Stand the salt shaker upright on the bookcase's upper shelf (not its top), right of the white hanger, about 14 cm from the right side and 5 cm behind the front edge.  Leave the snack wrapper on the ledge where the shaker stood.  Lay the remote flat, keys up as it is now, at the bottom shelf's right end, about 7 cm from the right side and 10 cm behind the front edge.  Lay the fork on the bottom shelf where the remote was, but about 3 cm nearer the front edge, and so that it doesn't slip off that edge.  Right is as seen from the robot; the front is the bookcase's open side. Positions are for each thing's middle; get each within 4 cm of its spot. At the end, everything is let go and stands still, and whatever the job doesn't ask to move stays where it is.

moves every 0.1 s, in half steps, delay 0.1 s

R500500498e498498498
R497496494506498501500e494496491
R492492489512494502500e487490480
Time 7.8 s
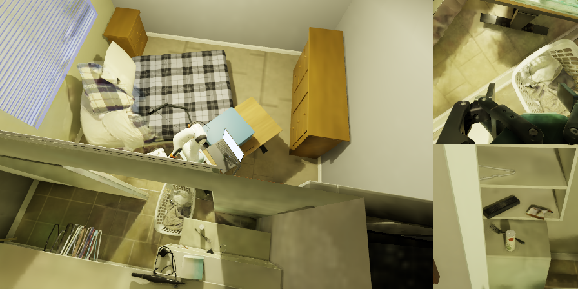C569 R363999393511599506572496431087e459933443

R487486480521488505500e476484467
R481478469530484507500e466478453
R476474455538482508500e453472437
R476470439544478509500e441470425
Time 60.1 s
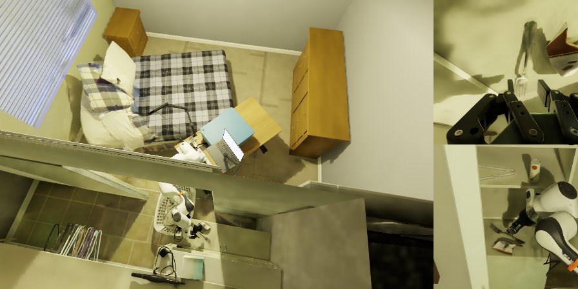C569 R468981231545581463564500577038e395973358

R503498504
hold
R496498501
R494498501
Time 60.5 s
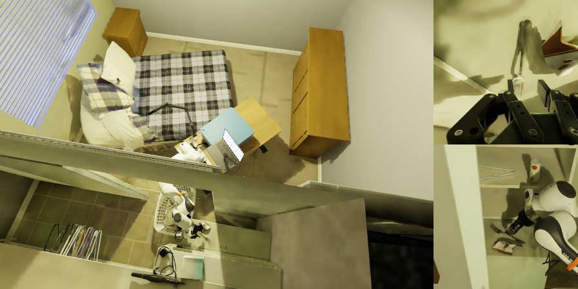C569 R468980232545582464564499577038e396973358

R496498501
R496500501
hold
R496502501
R496504499
R496504499
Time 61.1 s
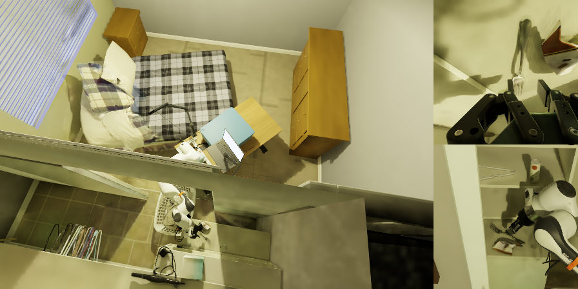C569 R468980232544582463564500577038e396972358

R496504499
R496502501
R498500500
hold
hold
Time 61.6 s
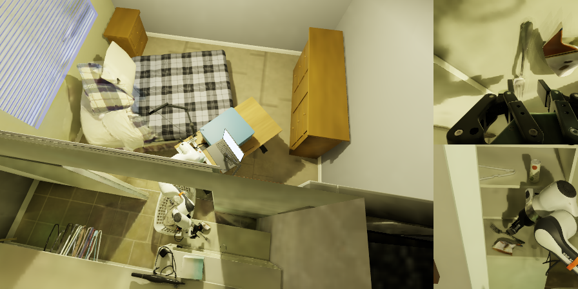C569 R468980232544582463564500576038e396972358

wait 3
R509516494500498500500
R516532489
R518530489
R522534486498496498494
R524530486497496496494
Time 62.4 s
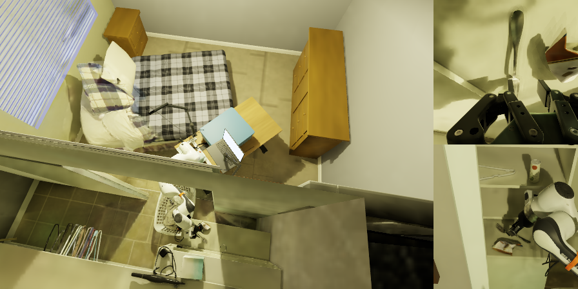C569 R468984231542583465565500576037e396972358

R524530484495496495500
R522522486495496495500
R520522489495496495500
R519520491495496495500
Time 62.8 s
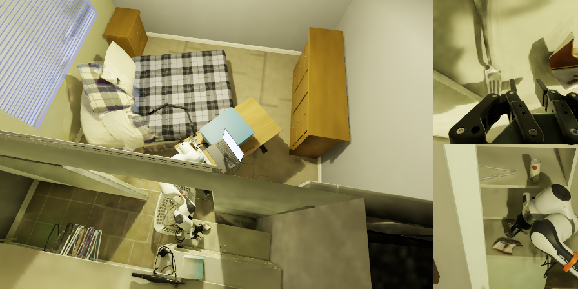C569 R468988231542584465564500576032e397973357

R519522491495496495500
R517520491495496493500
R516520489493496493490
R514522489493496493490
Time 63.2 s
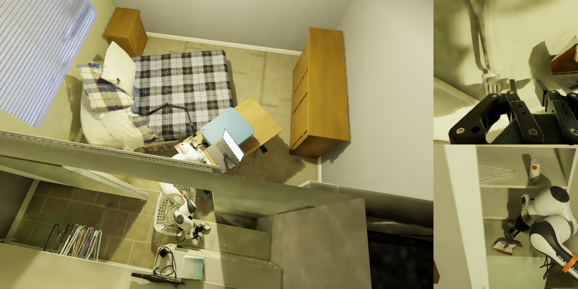C569 R469990230542584466564499577031e396974357

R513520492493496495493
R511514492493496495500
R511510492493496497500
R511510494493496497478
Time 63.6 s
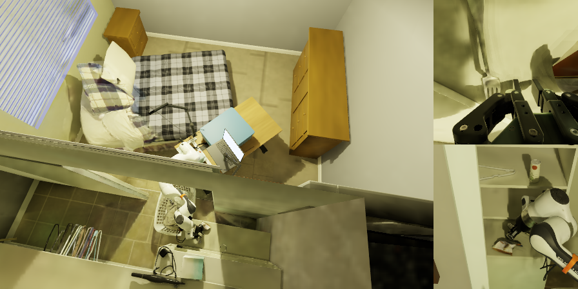C569 R469991230543584466564499577022e396975357

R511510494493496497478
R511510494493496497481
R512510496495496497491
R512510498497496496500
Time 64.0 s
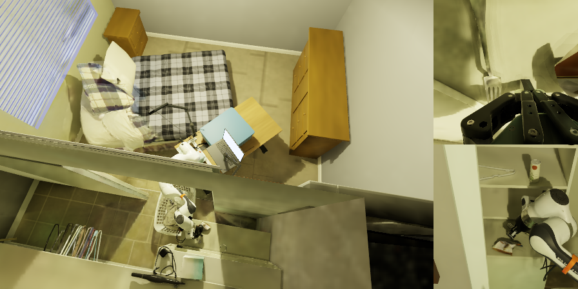C569 R470991229543583464564500577000e395975357

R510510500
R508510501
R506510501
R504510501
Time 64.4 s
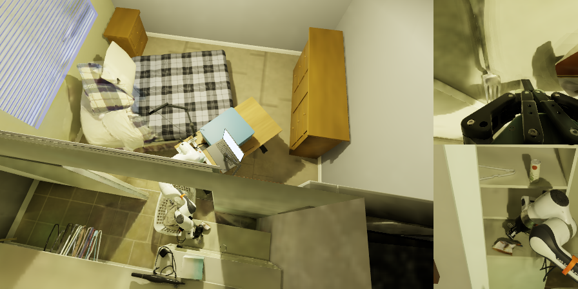C569 R470991229544582464563500577000e395976357

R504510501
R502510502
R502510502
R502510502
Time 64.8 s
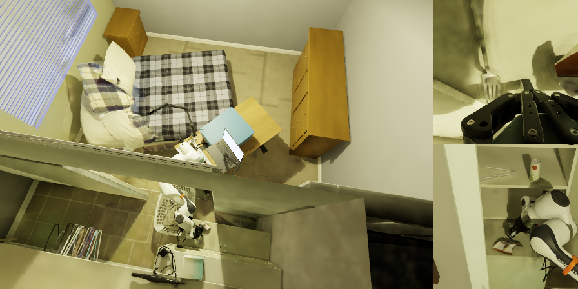C569 R471991229544582463563500577000e395976357

R502510502
R502510502
R502510502
R502510502
R502510502
R502510502
R498484500500498500514
R496460501500498500512
R467450499494500501525
R437442498488500502516
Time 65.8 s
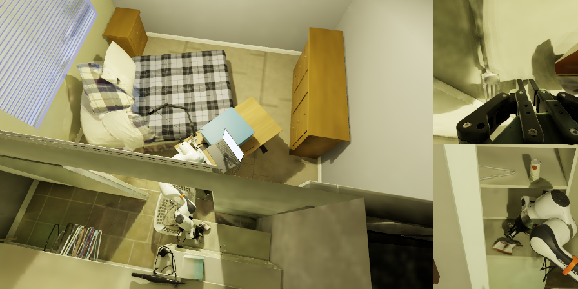C569 R471990229545581463563501578013e394976357

R431448497488500502515
R416458498484500503521
R419470501482500503514
R427474500480500501512
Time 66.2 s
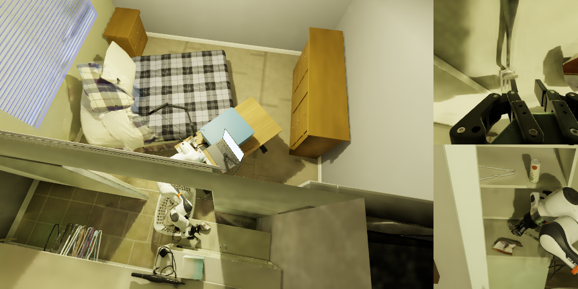C569 R459985228544579458563506577039e389976360

R450494502484500501505
R470508503490500500500
R488518502494498499500
R500510500
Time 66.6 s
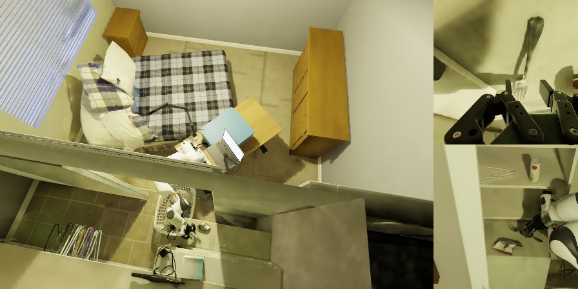C569 R452987229543577454563511577044e383978364

R502506498
R497502496
R495502497
R493500495
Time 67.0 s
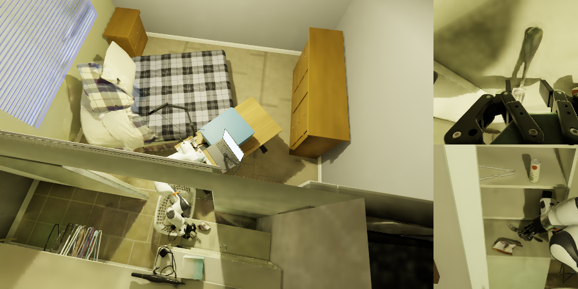C569 R453990229545577454562510578044e382980364

R491502495496502501478
R491506495496504503478
R491510495498504502481
R489510494498504502491
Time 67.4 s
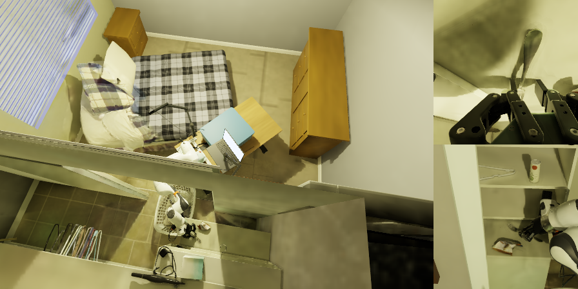C569 R454990229545576453562511578027e381981364

R487510494
R487510494501504504478
R487510494503504504478
R489510494503504504479
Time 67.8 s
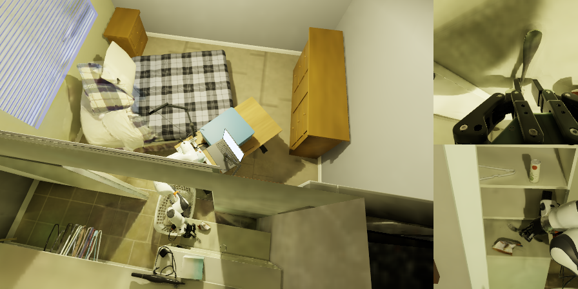C569 R454990229546575452562512578013e380981365

R487510494503504504488
R487508494503504504495
R487508494503504504495
R487508494503504504495
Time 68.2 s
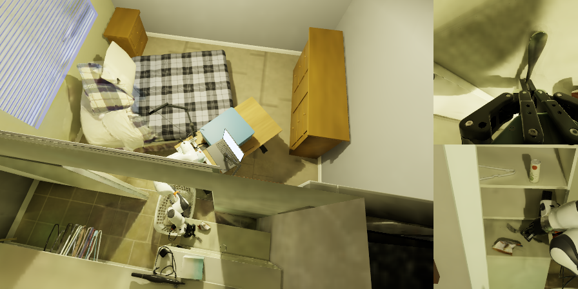C569 R454991229546575452562512578005e381981365

R487508494
R487508494
R487508494
R487508494
R487508494
R487508494
R487508494
R487508494
R487508494
R487508494
R487508494
R487508494
R489486496
R491464497
R501432492499502506496
R510400486495500507496
R538406459479488518495
R560426433462478527496
R576458410451470534496
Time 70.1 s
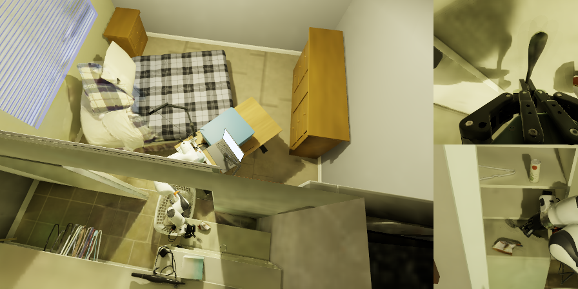C569 R456984227545574449559518579005e384980363

R586478393443466534496
R582490383441464534495
R578490382440464532496
R557490381451472524495
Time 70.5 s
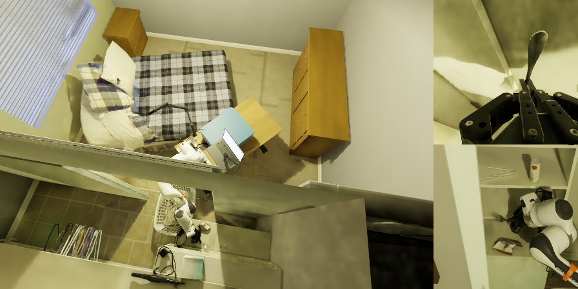C569 R468983214542566438539549578005e393981356

R537490382462478516496
R515488396477488508496
R499486411486494502496
R492484437492500501495
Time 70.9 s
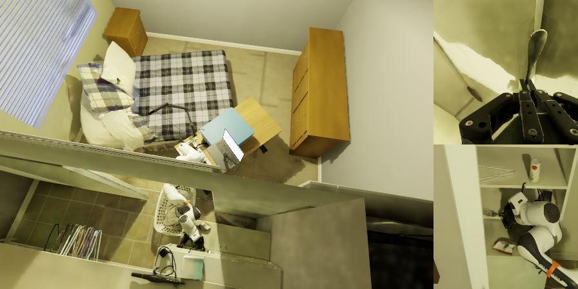C569 R475986201544559432524565572005e404986349

R493482459
R496482476
R497482484
R498484488
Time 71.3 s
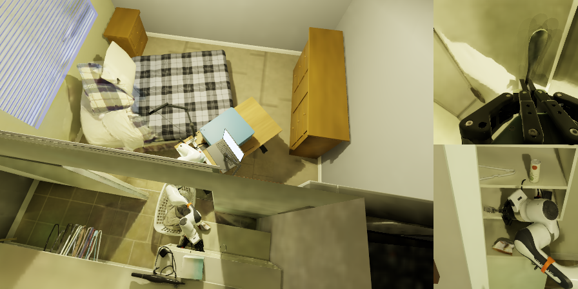C569 R474985196543558431524567570005e410987346

R500484490
R503484491
R503486495
R502488498
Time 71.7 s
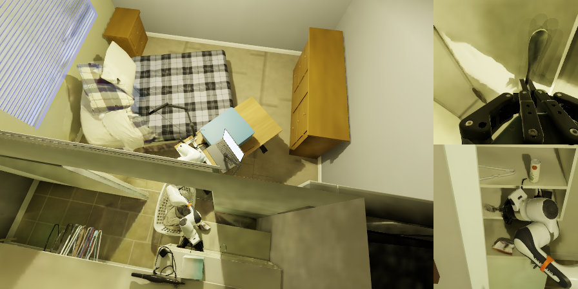C569 R474985194543557430524567570005e411987346

R500490502
R498492502
R499496504
hold
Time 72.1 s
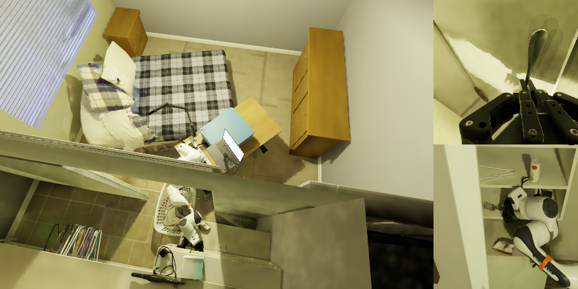C569 R474983194544556430525567570005e413987345

R498504502
R498506502
R498506502
R498506502
R498506502
R498506502
R498506502
R498506502
R498504502
R501502504
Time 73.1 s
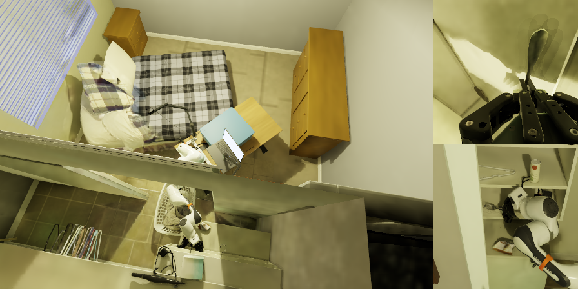C569 R474983194543557430525567570005e413987346

R501502504
R503502504
hold
hold
hold
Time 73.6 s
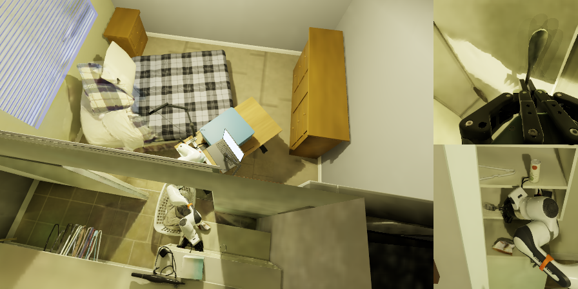C569 R474984194543557430524567570005e412987346

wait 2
R500504500
R500510500
R500516500
R500522498
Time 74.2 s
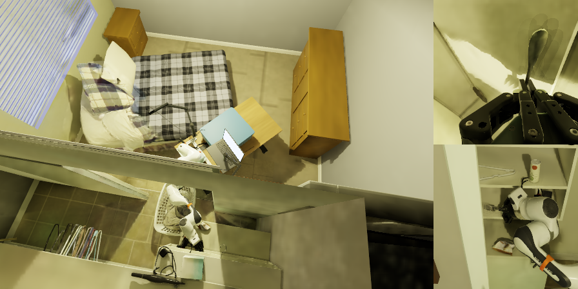C569 R474984195543557430524567570005e412987346

R500518498502500498514
R502510498499502496514
R502506498499502496512
R504508497
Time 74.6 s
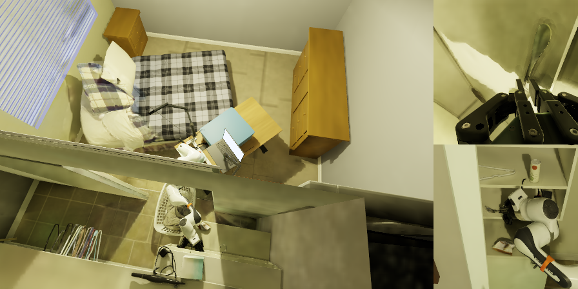C569 R474985195543557430524567570018e411987346

R504510499
R504510497
R504510497
R504510497
R504510497
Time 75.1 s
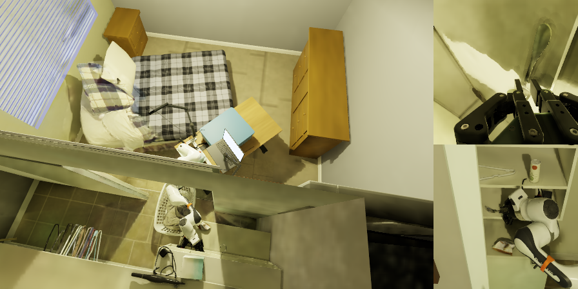C569 R474985195543557430524567570018e411987346

R504510497
R504510497
R494496513
R486480529
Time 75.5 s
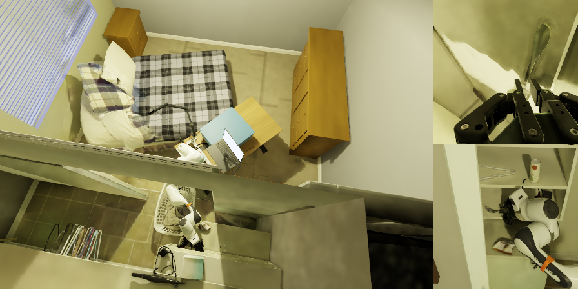C569 R474985195544557430525567570018e410987346

R482474552500500500519
R479466570500500502519
R481464582498500502534
R484466586499500504525
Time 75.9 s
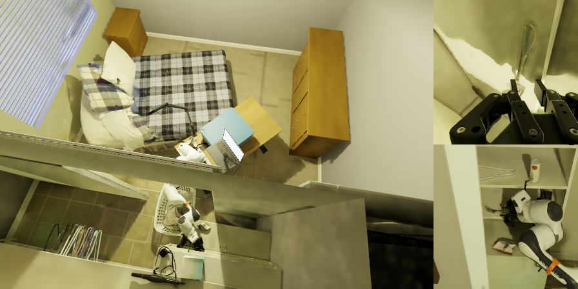C569 R472984202545557431526565571039e402986350

R488466587497502505534
R490464587497502505525
R493462580495502505531
R492460572495502505522
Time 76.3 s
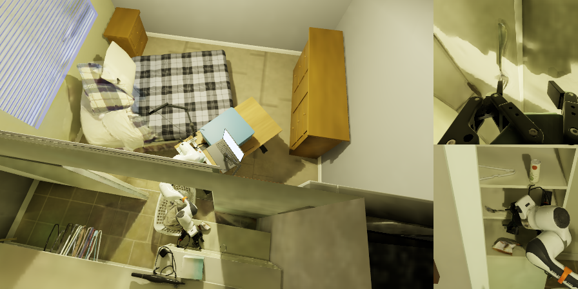C569 R471983212546558432525564572069e392985355

R492462550495504505513
R492464528495504505500
R493464509493504505500
R494464501493504505500
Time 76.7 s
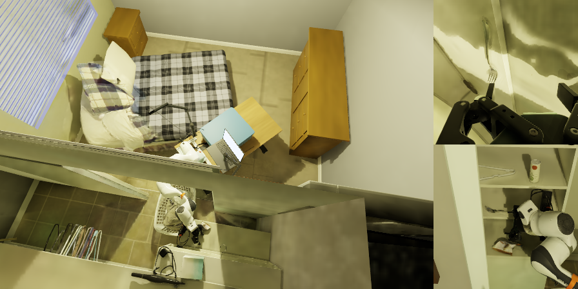C569 R471982220546558433525564573087e385983360

R495462497493504505500
R493462495492504503500
R493464495492504503500
R493474495494504503500
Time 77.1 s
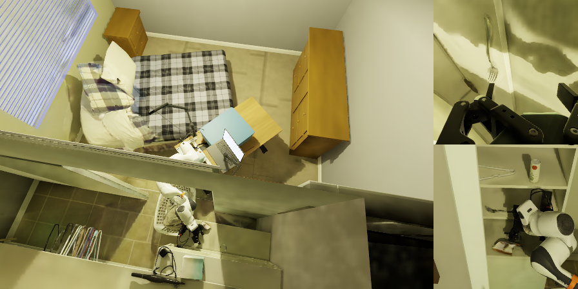C569 R471980220545558432524565572087e385982360

R493484493
R495494493
R497500492
R499504494
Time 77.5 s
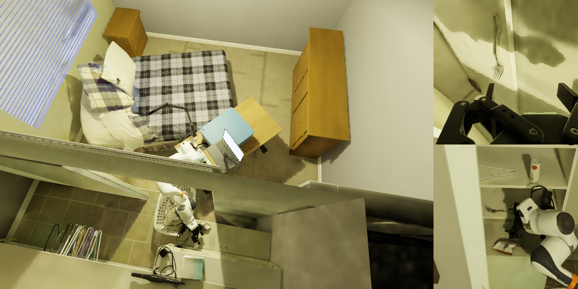C569 R470977220543557430524567570087e385980361

R501504494
R501504496
R503504495
R504504497
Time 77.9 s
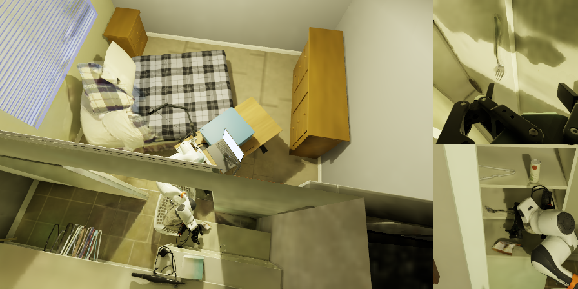C569 R469977220543557430525567570087e385980361

R504502497
R504500499
R504500499
R504500499
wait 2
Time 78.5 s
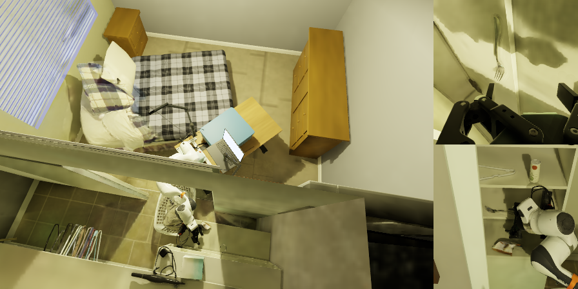C569 R470978220543557430525567570087e386980361

hold
hold
hold
hold
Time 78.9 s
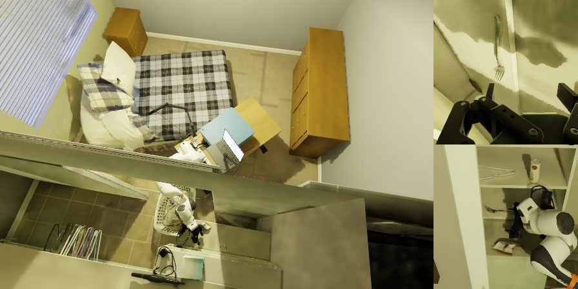C569 R470978220543557430525567570087e386980361

hold
hold
hold
hold
